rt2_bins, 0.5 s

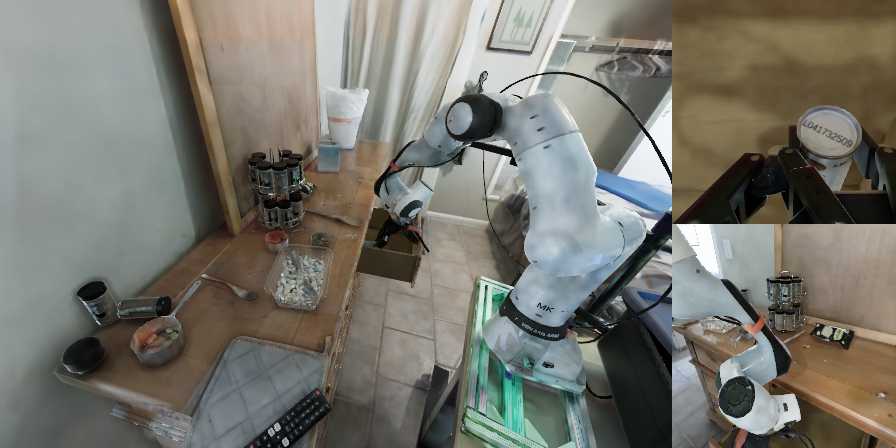R 492 -331 101, 40 14 -91, -26 97 3, 41. Camera 238 599 817, 37 -75 -55, -88 -47 6

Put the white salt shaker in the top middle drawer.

0 134 129 115 128 127 128 181
